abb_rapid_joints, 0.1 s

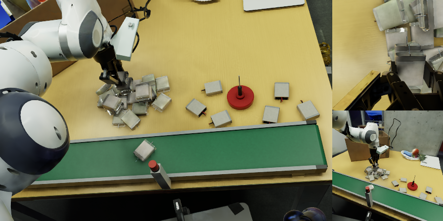R joints 21 66 -27 -64 29 124 -87, 759 62 78, 0 0 -100, -98 19 0, 40. Camera 109 -225 871, 53 16 -84, -6 -97 -22
MoveAbsJ [21.3,66.3,-26.7,-63.8,29.3,123.7,-87.0], vmax, fine, tool0;
g_MoveTo 40.5;

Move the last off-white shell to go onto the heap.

MoveAbsJ [21.2,67.1,-26.5,-63.7,29.5,124.4,-87.1], vmax, fine, tool0;
g_MoveTo 6.0;
